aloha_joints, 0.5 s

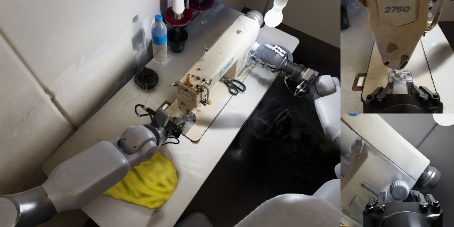R joints -63 23 37 46 39 46 -41, 532 -697 117, 97 24 0, 18 -73 66, 52. L joints -32 -78 77 -94 -99 24 -11, 466 -267 43, 24 -70 -67, -95 -32 -1, 26. Camera 131 13 852, 41 -28 -87, -56 -83 0
[-0.563, -1.369, 1.348, -1.638, -1.721, 0.414, -0.189, 0.29, -1.106, 0.408, 0.644, 0.799, 0.679, 0.800, -0.709, 0.60]

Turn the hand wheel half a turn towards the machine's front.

[-0.563, -1.369, 1.348, -1.638, -1.721, 0.414, -0.189, 0.30, -1.198, 0.446, 0.829, 0.818, 0.670, 0.768, -0.802, 0.64]
